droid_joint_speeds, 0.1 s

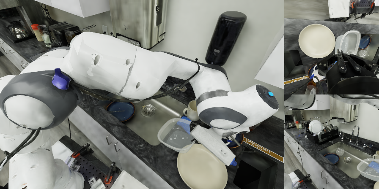R joints -26 19 -27 -100 21 103 -53, 413 -417 173, 3 28 -96, 14 95 28, 5. Camera 35 -391 744, 60 38 -70, 54 -84 0

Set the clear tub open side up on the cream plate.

[-0.86, 1.09, 0.19, 1.31, 0.38, -1.00, -0.18, 1.00]
